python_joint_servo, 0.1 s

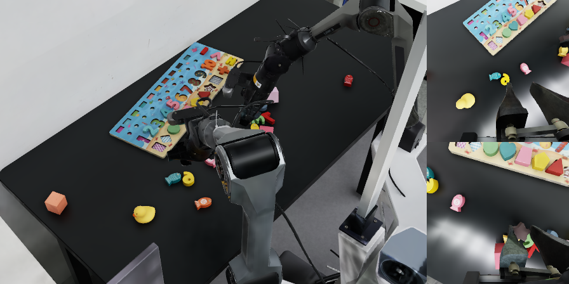R joints 28 106 -58 -3 27 3, 342 -119 43, 27 13 -95, 44 -90 0, 34. L joints -30 92 -49 -3 22 4, 315 108 108, 39 -26 -88, -54 -84 0, 40. Camera -267 723 1117, 43 -50 -75, -77 -64 -1
right.servo_j([0.485, 1.851, -1.009, -0.055, 0.470, 0.058])
right.gripper.move(0.034)
left.servo_j([-0.526, 1.600, -0.851, -0.050, 0.378, 0.063])
left.gripper.move(0.040)

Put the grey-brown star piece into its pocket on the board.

right.servo_j([0.462, 1.865, -1.127, -0.067, 0.593, 0.178])
right.gripper.move(0.000)
left.gripper.move(0.039)
